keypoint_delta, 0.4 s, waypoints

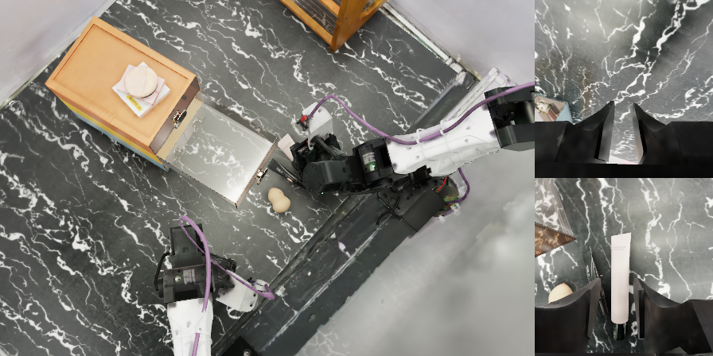R 77 1213 301, -54 65 54, 79 15 60, 42. L -139 1174 72, 11 98 14, -31 16 -94, 22. Camera 1264, 0 98 20, 100 0 0

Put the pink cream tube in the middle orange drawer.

R497534500503500503495499497 L500500500502499505499500496
